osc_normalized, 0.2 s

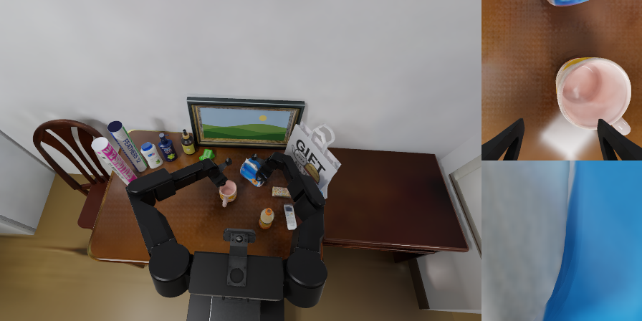R 556 -92 90, -5 38 -93, 89 -41 -21, 79. L 487 124 145, 10 -24 -97, -77 -63 7, 69. Camera -87 -4 1350, 50 2 -87, 6 -100 1

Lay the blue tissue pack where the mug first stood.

[0.002, 0.001, -0.001, 0.000, 0.000, 0.000, 0.22, 0.001, 0.000, 0.002, 0.000, 0.000, 0.000, -0.39]
